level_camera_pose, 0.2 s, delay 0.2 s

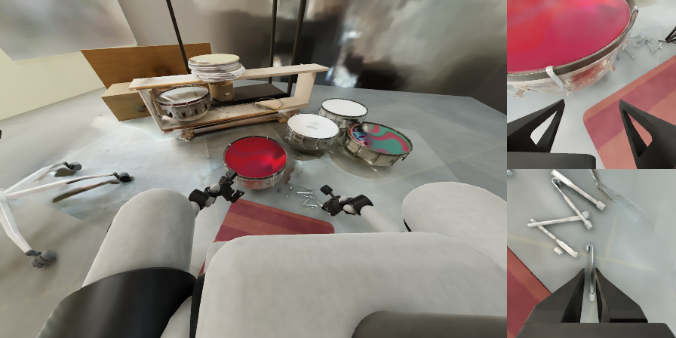R 387 722 387, -21 91 37, 85 -1 52, 16. L -93 612 441, 59 62 52, 66 0 -75, 89. Base. Camera 739, -1 73 69, 100 1 0
R597680347479591537585499552016 L477653360559562552566500425089 B500500500

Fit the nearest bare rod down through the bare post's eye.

R596680347478590537585499552018
